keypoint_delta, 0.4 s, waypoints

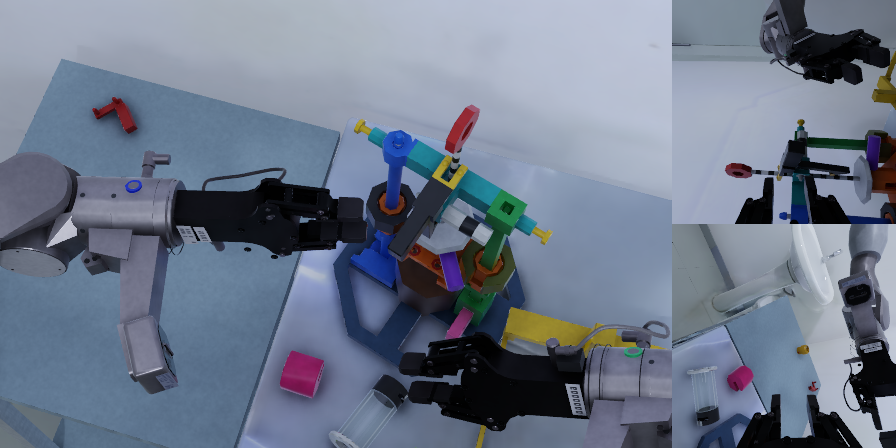R 68 844 237, -90 40 17, -28 -84 47, 24. L 10 775 347, 99 -10 -7, 9 99 -5, 29. Camera 1031, 0 91 41, 100 0 0

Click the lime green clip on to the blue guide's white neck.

R461496498567570476526576458 L501500500500506500499497501
